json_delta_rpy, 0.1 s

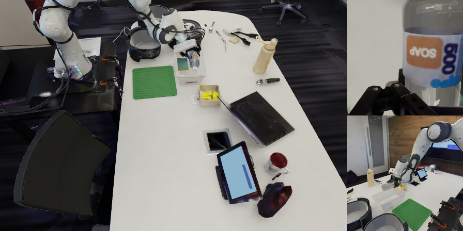R 715 9 191, 46 -6 -88, -87 15 -47, 65. Camera 443 -1034 1120, 7 55 -83, 99 -13 0

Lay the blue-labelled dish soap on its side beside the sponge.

{"arm": {"position": {"x": 1.6, "y": 7.3, "z": -0.1}, "rotation": {"roll": -0.1, "pitch": -0.1, "yaw": 0.7}, "grip": 0.28}}
